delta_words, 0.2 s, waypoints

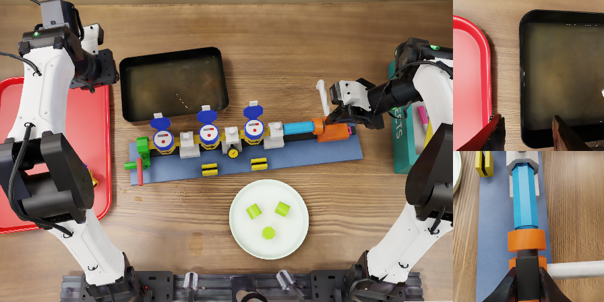R 248 789 339, -64 77 -3, -6 -1 100, 15. L -269 770 432, 13 94 32, 97 -18 16, 34. Camera 906, 0 95 31, 100 0 0

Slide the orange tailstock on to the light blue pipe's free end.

R right 0 ccw 1 close 13 L left 3 down 25 near 4 tipnear 2 cw 2 tipright 1 close 1
